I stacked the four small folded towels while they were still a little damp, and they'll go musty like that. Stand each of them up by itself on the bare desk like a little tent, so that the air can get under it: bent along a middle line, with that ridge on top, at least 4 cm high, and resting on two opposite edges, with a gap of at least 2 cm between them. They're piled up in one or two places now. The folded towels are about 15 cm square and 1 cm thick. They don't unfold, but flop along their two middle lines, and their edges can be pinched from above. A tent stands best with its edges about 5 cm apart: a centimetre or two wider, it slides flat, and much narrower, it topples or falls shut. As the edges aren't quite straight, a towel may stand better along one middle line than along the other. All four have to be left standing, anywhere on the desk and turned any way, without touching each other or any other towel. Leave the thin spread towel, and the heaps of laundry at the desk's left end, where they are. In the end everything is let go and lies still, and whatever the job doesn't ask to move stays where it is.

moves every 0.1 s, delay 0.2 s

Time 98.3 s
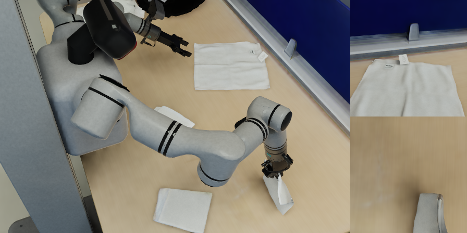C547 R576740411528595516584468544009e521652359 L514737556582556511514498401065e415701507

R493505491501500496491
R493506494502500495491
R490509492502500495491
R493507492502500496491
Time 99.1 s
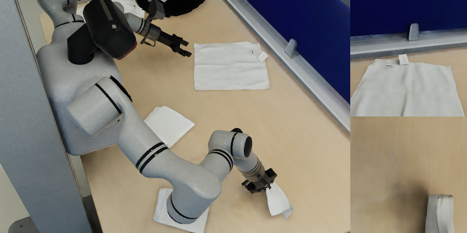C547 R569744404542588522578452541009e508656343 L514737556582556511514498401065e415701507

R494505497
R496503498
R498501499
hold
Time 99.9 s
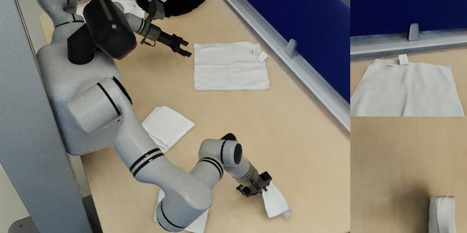C547 R567746403547585524576447539009e503660340 L514737556582556511514498401065e415701507

R495523505503502495491
R501521501503501494491
R499522500503500495491
R498517501502500496491e473524509
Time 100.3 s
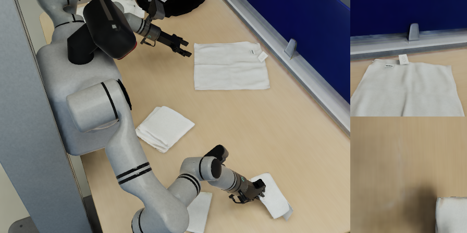C547 R567756404558577525571437532009e492675341 L514737556582556511514498401065e415701507

R498513500e476522510
R496513501502501500491
R497511500
R499508499501500499491
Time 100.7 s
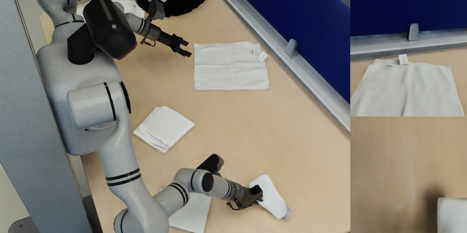C547 R566762404562574527567432531009e483683344 L514737556582556511514498401065e415701507

R499505499e486511508
R497505498e482513509
R493507500502502500491
R493508498
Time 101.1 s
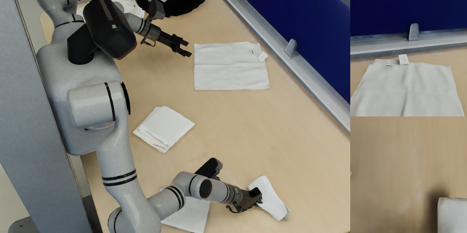C547 R567764404563572528565431531009e479686346 L514737556582556511514498401065e415701507

R496505498
R499502499e495503503
hold
R498502500
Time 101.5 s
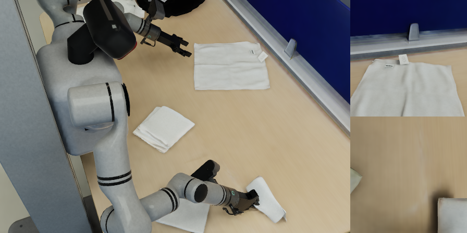C547 R565766403564572528565430529009e474689348 L514737556582556511514498401065e415701507

R498502499
R499502498
hold
R500501499500500500514
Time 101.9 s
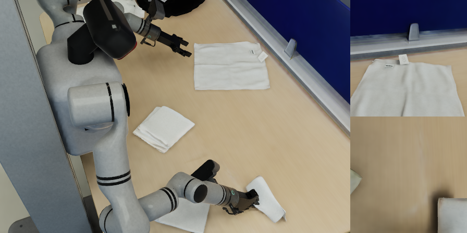C547 R565766404564572528566430529009e474689348 L514737556582556511514498401065e415701507

R500500500500500499511
R500500500500500500509
hold
hold
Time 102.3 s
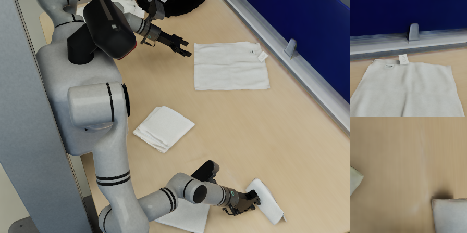C547 R565766403564572528566430529019e473689349 L514737556582556511514498401065e415701507

hold
R492492496497500505500
R484484493494500511500
R487467494493500515500
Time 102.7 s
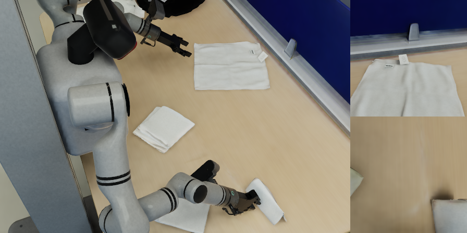C547 R564766403563573527567432529019e475688348 L514737556582556511514498401065e415701507

R491455494492500517500
R501455497492499515500
R505465497492498515500e554470509
R511471497493499516500
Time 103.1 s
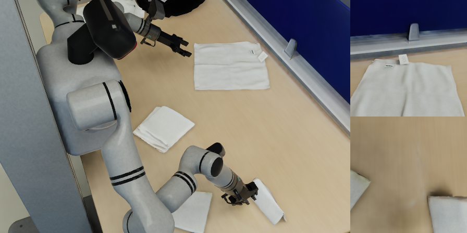C547 R559753401545587519580451534019e490678344 L514737556582556511514498401065e415701507

R516472497493500516500
R523475497493500515500
R524480498494500513500
R519486500496501510500
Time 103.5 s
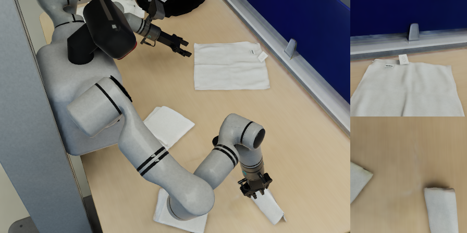C547 R563742398523597509589475539019e510667350 L514737556582556511514498401065e415701507

R515492501498500507500
R513496501498500506500
R511498502498500505500
R509497504499500504500
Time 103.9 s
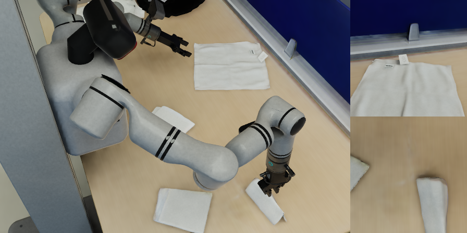C547 R571737397510599503591490540019e521659362 L514737556582556511514498401065e415701507

R507498503499500504500
R506499502499500503500
R505499503499500503500
R505499502499500503500
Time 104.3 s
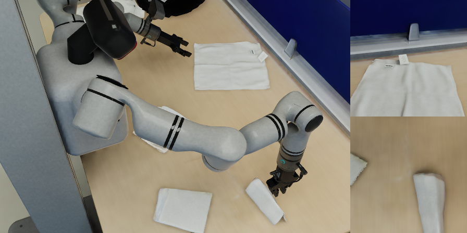C547 R575737396504600501592496540019e525655371 L514737556582556511514498401065e415701507

R506499503500500503500
R504500503
R501500504
R500500502
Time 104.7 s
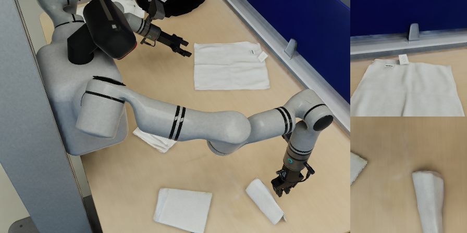C547 R577736396500600500592500540019e528653378 L514737556582556511514498401065e415701507

R499500502
R499501502
hold
hold
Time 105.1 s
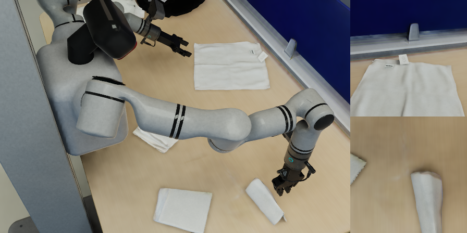C547 R578736397500600500592500540019e528652379 L514737556582556511514498401065e415701507

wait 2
R490501512500499500500
R481501523
R476501527500497500500
R484501516
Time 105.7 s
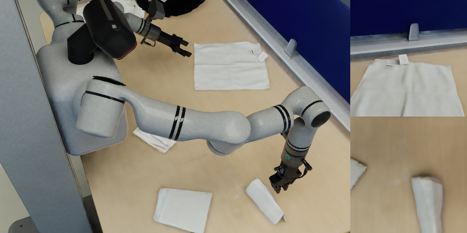C547 R575736400500600500592499540019e527654378 L514737556582556511514498401065e415701507

R484502517499498501500
R480502522499498501500
R475501530500496500500
R484500519
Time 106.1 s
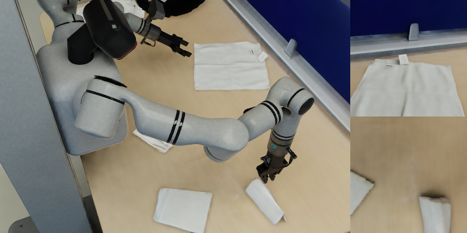C547 R568737409500600500591500541019e526657376 L514737556582556511514498401065e415701507

R484501518
R480501523500499500500
R475502530500497500500
R484501519
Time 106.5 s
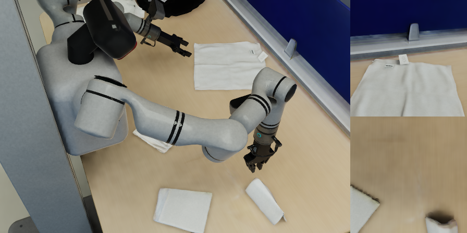C547 R560737418500600500590500543019e526659378 L514737556582556511514498401065e415701507

R484500520500497500500
R481500523
R476501530500497500500
R484500520
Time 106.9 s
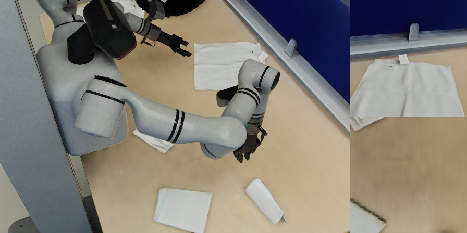C547 R552738427500600499589500545019e526662383 L514737556582556511514498401065e415701507

R484500520500497500500
R481500524
R476501530501497500500
R484500520
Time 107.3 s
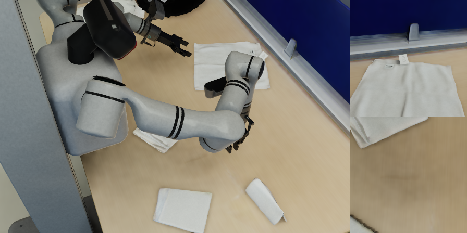C547 R544738436500600499588500547019e525663389 L514737556582556511514498401065e415701507

R484500519
R481500524499498500500
R475501531500496500500
R484501520
